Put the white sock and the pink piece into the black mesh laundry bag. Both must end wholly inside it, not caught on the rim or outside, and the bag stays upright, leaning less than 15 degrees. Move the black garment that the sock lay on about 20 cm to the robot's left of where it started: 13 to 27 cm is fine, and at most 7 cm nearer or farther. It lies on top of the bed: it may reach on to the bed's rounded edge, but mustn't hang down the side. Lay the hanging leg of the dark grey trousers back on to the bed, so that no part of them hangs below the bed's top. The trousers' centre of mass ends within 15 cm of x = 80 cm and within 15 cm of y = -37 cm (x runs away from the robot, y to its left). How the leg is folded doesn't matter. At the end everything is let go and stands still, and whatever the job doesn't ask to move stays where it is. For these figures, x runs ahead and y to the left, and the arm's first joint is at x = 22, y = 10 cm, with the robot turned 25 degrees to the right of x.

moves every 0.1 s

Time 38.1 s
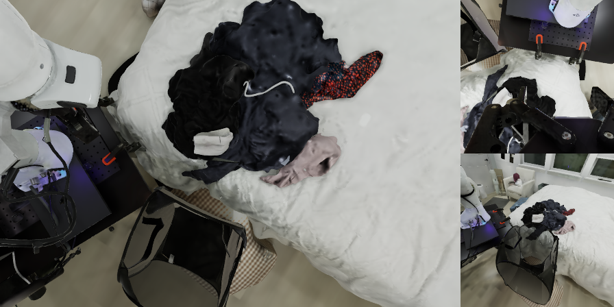C588 R429627272479597492436493577088e332566239

R510511498501503499500
R520522496502505499500
R529533494503508498500
R526529494502507499500
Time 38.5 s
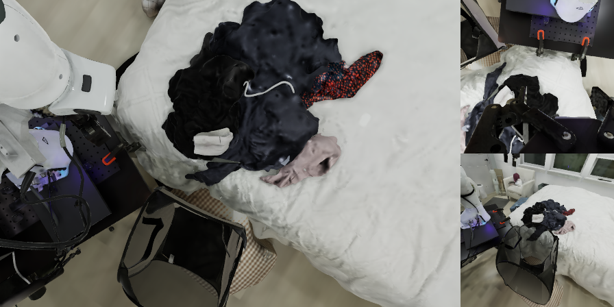C588 R434632271480598494438492578088e334565240

R527531494503508498500
R529531494503509498500
R533535494504510497500
R525528495503509498500
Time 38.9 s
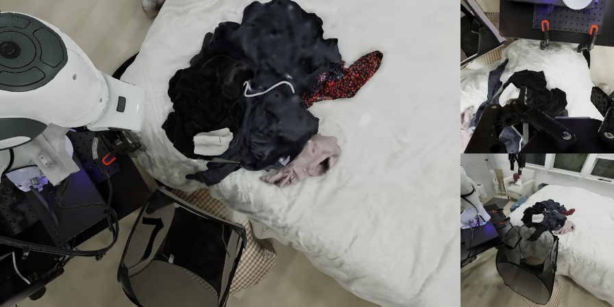C588 R442641268481598497443491582088e339563242

R526529496504509498500
R528530497504509497500
R533534496504510497500
R526528497504509498500
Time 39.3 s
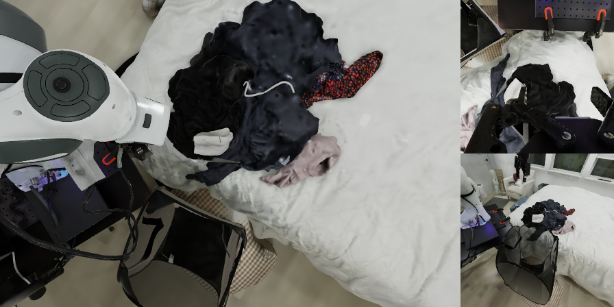C588 R449650267483598501449490585088e345562244

R527529496504509498500
R529531496504510498500
R533534495504510497500
R526528495503508498500
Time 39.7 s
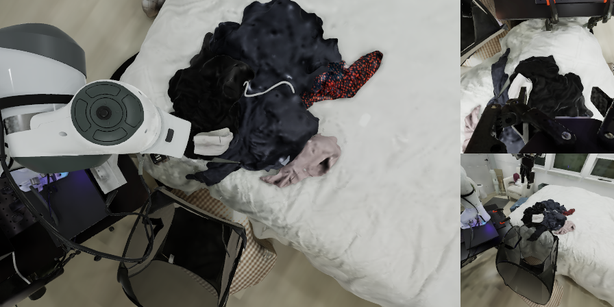C588 R457659266484599505455488589088e352561247

R527529495503508498500
R530530495504509498500
R535533494504509497500
R529527493503507498500
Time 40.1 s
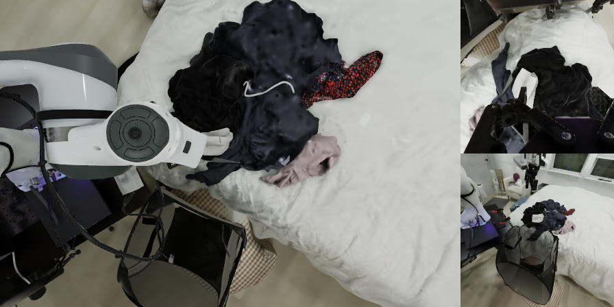C588 R464668264486599509463486592088e360561250

R531528492503507498500
R534529492504507497500
R538532491504507497500
R531525491503505497500
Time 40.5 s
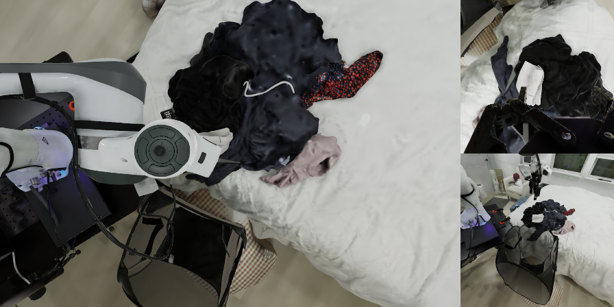C588 R471677263489599513470484594088e369561254

R533527491502505497500
R535529492503506497500
R537531491503507497500
R532527491503505497500
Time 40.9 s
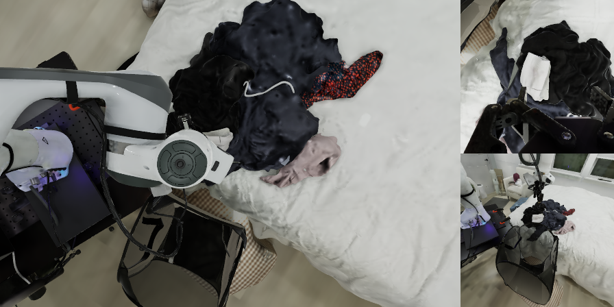C588 R478685262492598517476482595088e378563258

R530525490502505498500
R528521492502504498500
R526517492502504497500
R524515493501503497500
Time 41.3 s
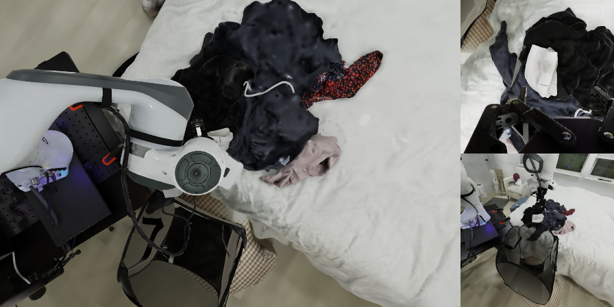C588 R484692260493598519481480596088e386566261

R521512494501502497500
R518510495501501497500
R516508496502501498500
R515507496502501498500
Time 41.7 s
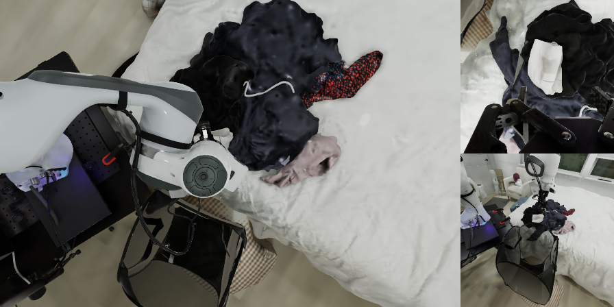C588 R487695259494598519483480597088e390568263

R515507496501501498500
R515507496501501497500
R513505497
R511503498
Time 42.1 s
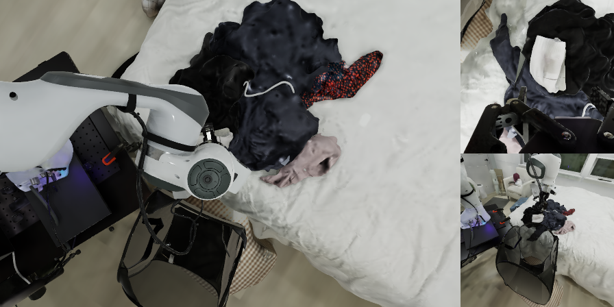C588 R489697259495598520485480597088e392569264

R509501499
R508499499
R506499499
R503500499
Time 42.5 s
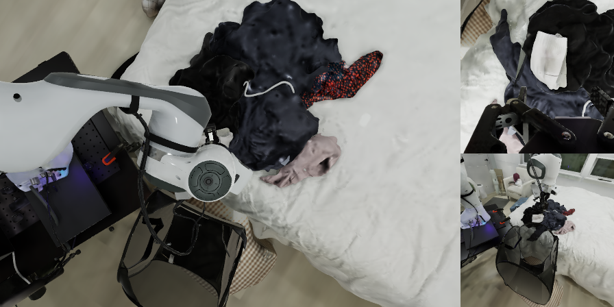C588 R491697258497598520484479597088e393569264

hold
hold
hold
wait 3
R499514503
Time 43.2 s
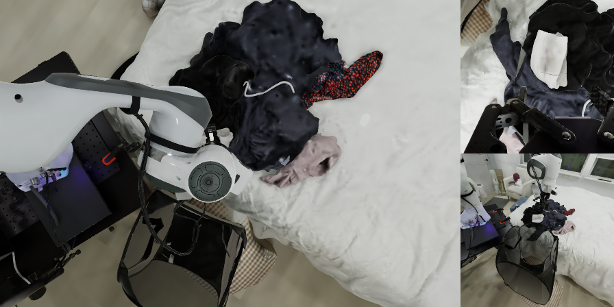C588 R491697258497598520484479596088e394570264

R499529506
R498538508
R496547508
R495550508499499501500
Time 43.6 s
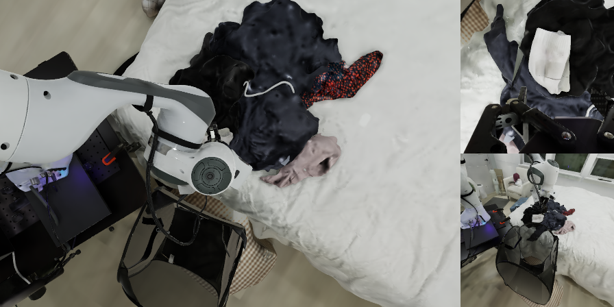C588 R491707261497598521484479596088e399573266

R496546507
R496546507
R497545507
R498542507
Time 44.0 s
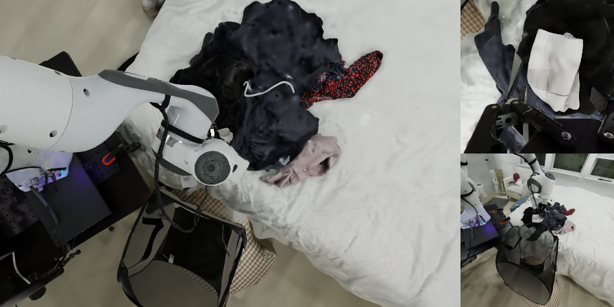C588 R490722264496598520483479596088e406579269

R499538506
R500534506
R502525505
R503519504
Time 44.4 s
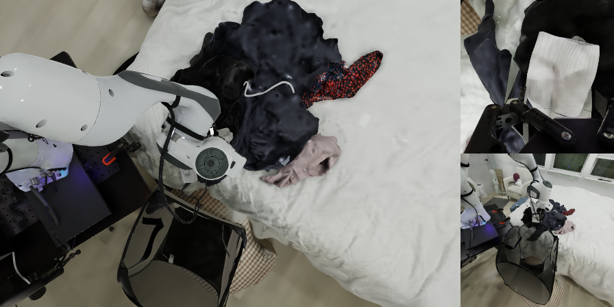C588 R489732266496598520483480596088e411584271

R504510502501500500460
R504503501501500500460
R503499501501500500460
R501498503501500500460
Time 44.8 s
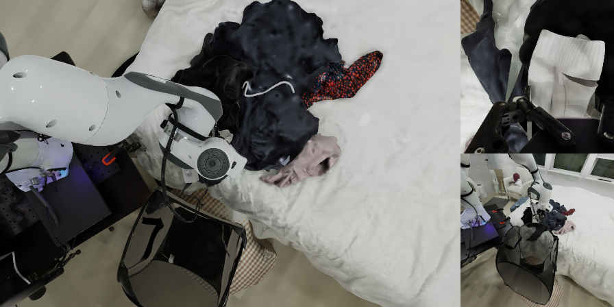C588 R489734265496598520484480597076e413585271

R500499503501499500460
R500499502501499500460
R500499502501499500460
R500499502501499500460
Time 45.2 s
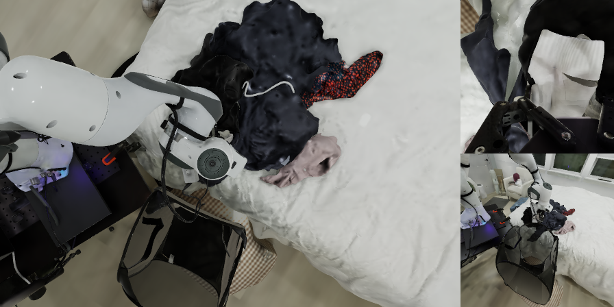C588 R489734265496598520484479596075e413585271

R500499502
R500499502
R500499502
R500499502
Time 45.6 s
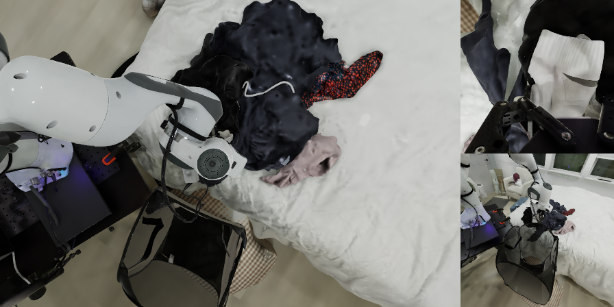C588 R489734265496598521483479596075e412585271

R500477502
R500455501
R499434498
R496419495499501501460
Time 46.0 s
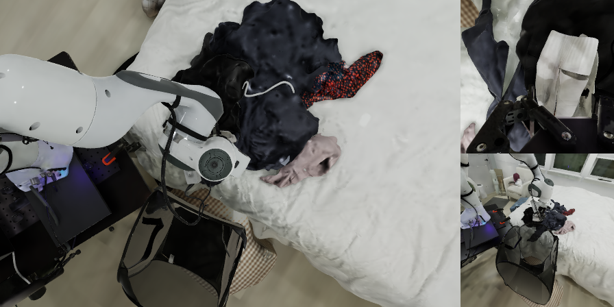C588 R492725266497598522480478596064e409581269

R491414491499503502460
R485416488498504502460
R481421485498504502460
R479425484498504503460
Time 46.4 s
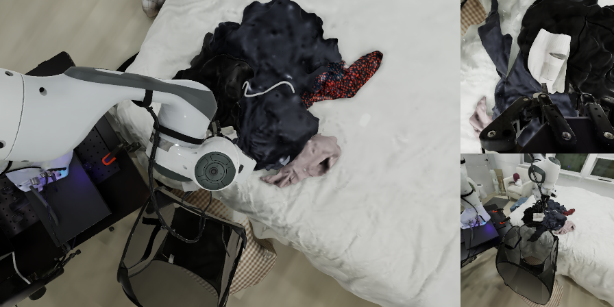C588 R493700263498598522480478595029e396571265

R478427484498504503466
R479427484498504503476
R483449488498504503486
R486470492498504502500
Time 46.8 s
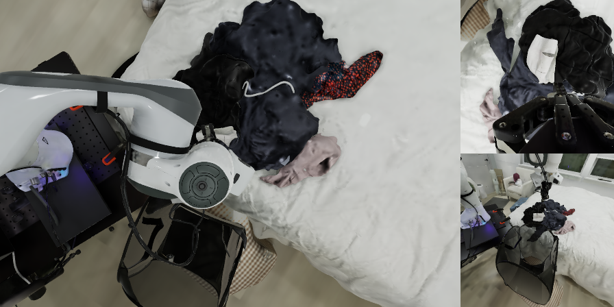C588 R491680260498597523480477595000e384565260

R488490494497504503500
R490502495497504503500
R490505495496504504500
R491505495497504503500
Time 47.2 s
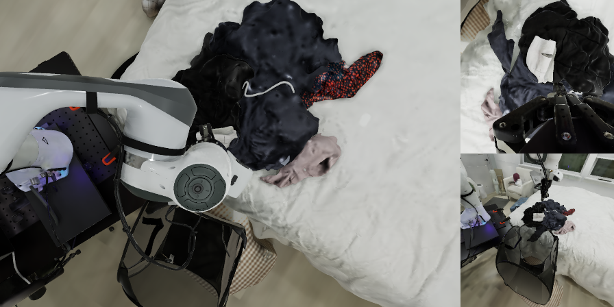C588 R489678259497597522481477596000e382565259

R492504496497503503500
R495502497498502502500
R497500498
hold
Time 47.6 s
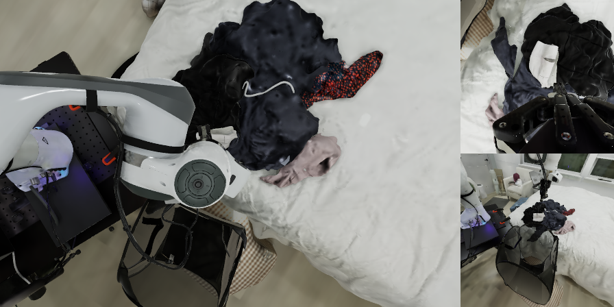C588 R488680259496598520483479596000e382565259

hold
R500498501
R500498501
R500498501
R500498501
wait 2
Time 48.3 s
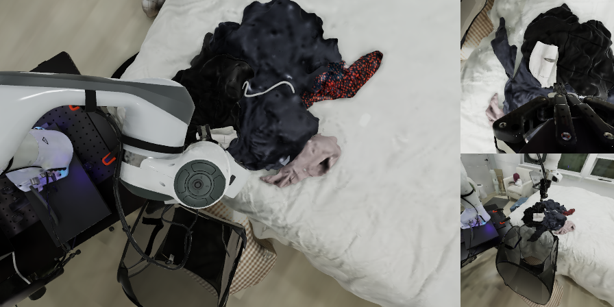C588 R488679259496598520484479596000e382565259

hold
hold
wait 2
R503515499503501500529
R505530499505502500529
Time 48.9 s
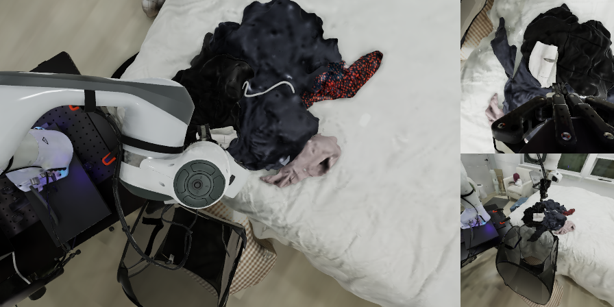C588 R487680259495598521484478596009e383565259

R506531498505502500525
R510542495506501500540
R515548494507501499535
R516541494506501498526
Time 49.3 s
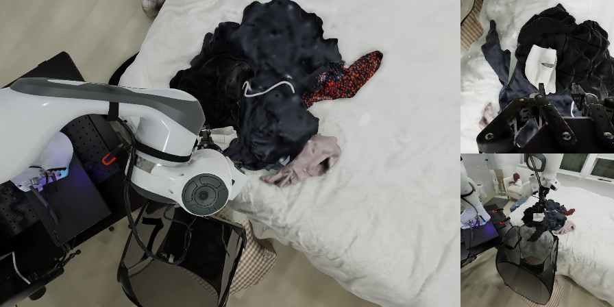C588 R487689259493596528487472595047e388567260

R517545495506501498540
R518547497506501498536
R518539499505501497526
R517543500503500497517
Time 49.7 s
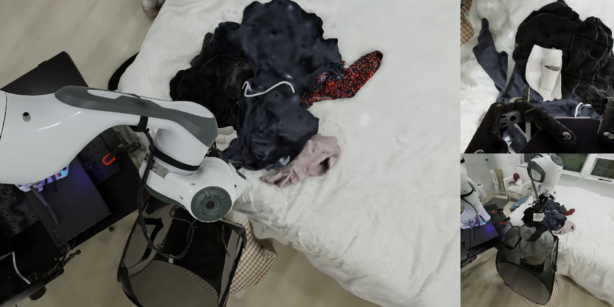C588 R487699260492594533489466593084e396571262

R516547503501500496507
R515539503501500496500
R513543505500500497500
R512546507500500497500
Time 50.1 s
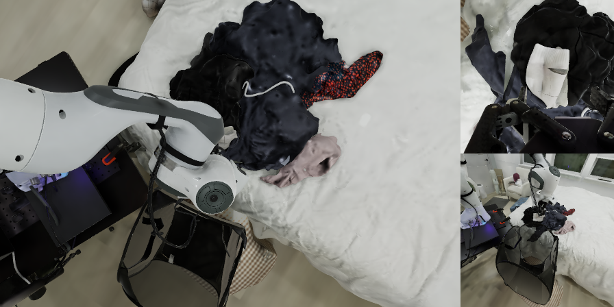C588 R488710262492594534490465593087e401575265

R512538505500500496500
R511541505500500496500
R510540505500500496500
R510539505500500496500
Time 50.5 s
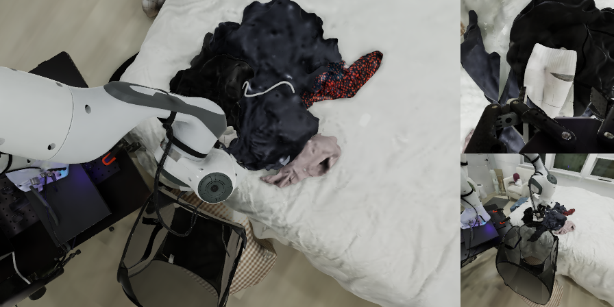C588 R488719266493594534489466593087e406578267

R510537503500500497500
R510533502500500497500
R511529500500500497500
R511523498501500496500
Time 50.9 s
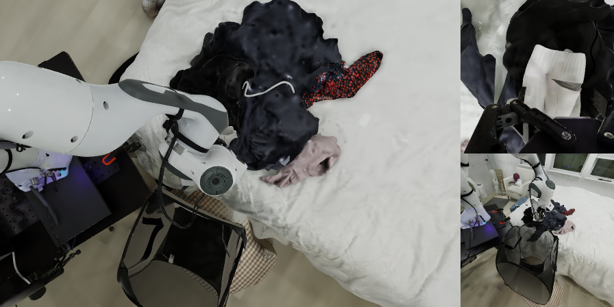C588 R488726268492594534489466593087e410582268

R511520497501500496500
R510519497500500496500
R509518497500500496500
R509519498500500496500
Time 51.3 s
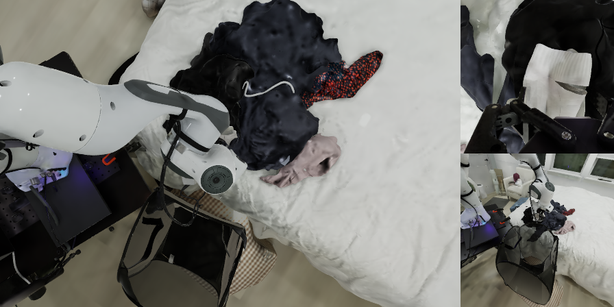C588 R488729269492594534489465593087e412583269

R509520499500500497500
R509518498500500497500
R509516496500500497500
R509513496500501496500
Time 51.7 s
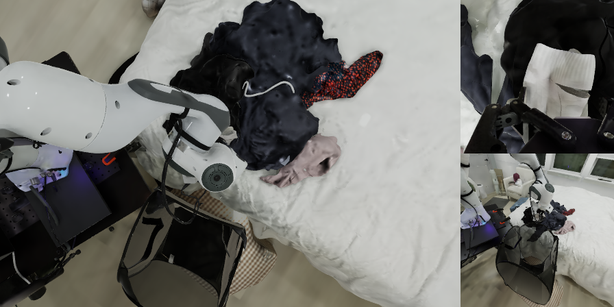C588 R488731270492594534489466593087e413585269

R509511496501501496500
R509511496501500496500
R508510496501500496500
R507510496
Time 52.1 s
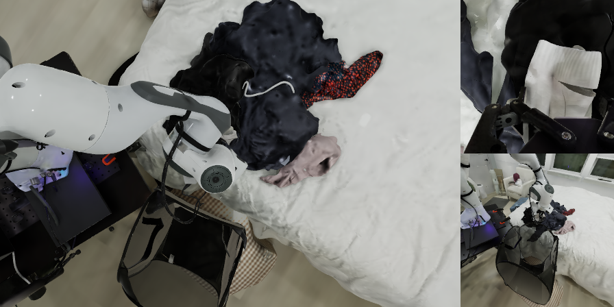C588 R489732269494594534488465593087e413585269

R505507497
R503504498
R503503498
R502502498
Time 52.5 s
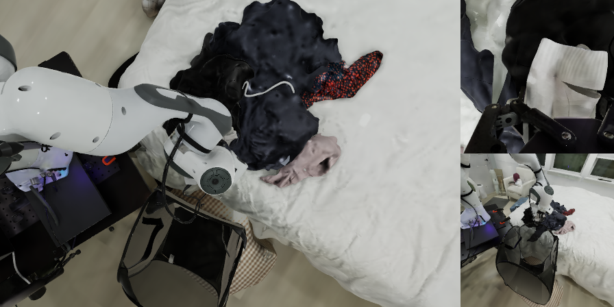C588 R490733269495594535488465593087e414586268

R502501499
R502501499
R502501499
R502501499
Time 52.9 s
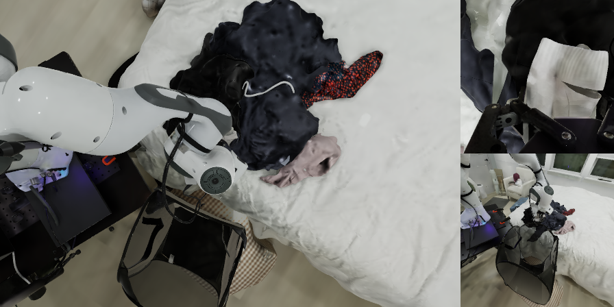C588 R490733269495594535488465593087e414586268

R501500499
hold
hold
hold
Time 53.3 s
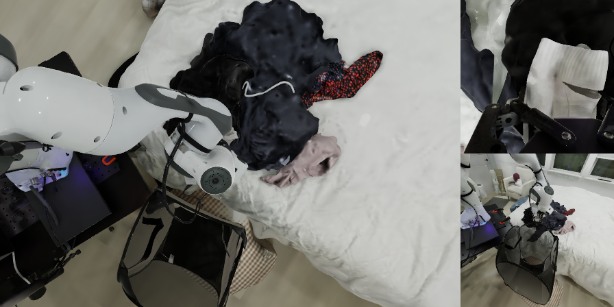C588 R490733269495594535488465593087e414586268

hold
hold
hold
hold
hold
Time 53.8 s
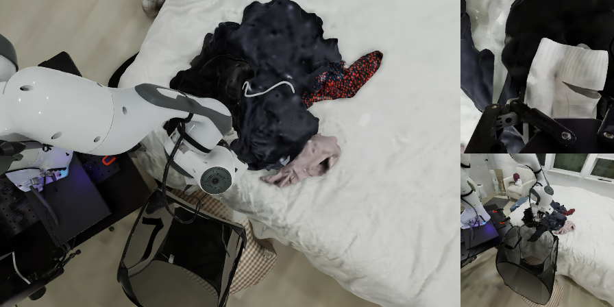C588 R490733269496594535488465593087e414586268

hold
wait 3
R500500500499500501460
R500500500499500501460
R499500500500500501460
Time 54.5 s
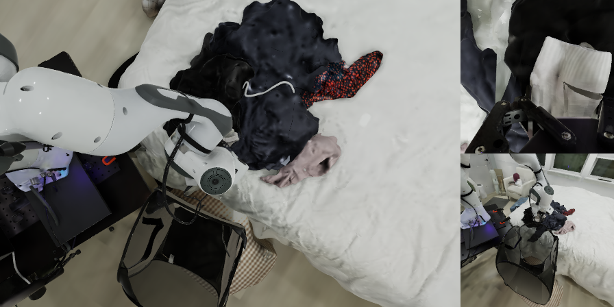C588 R491734268496594534488466593068e415586268

R497500503500500501460
R497499505501500501460
R497499505501500501460
R497499504501500501460
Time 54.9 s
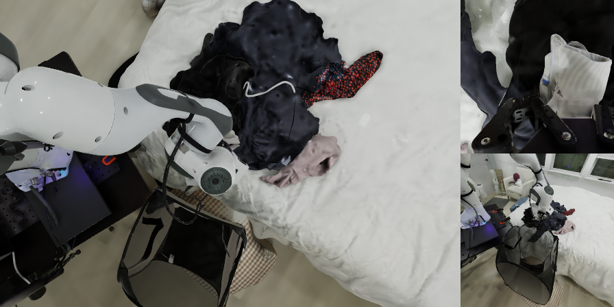C588 R491734268496594534488466593054e415587268

R497499504501500501460
R497499504501500501460
R497499504
R497499503
R497499503
R497499503
R497499503
R497499503
R497499502
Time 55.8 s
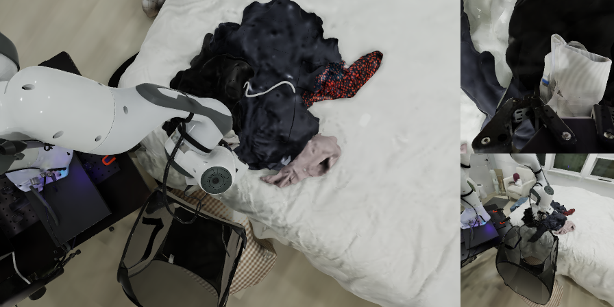C588 R491734268496594534488466593054e415587269

R497499502
R498499502
R498499502
R498499501
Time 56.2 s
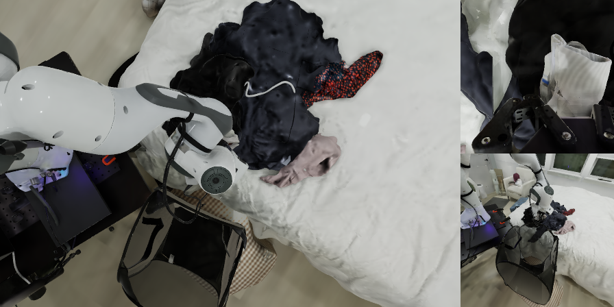C588 R490734268496594534488466593054e415587269

R499499501
hold
hold
hold
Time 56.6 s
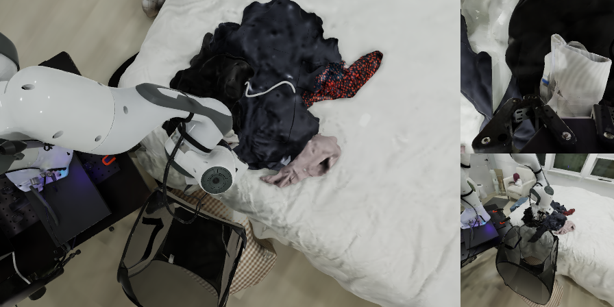C588 R490734269495594534488465593053e414586269

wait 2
R500484499
R500469499
R499455498
R499445495
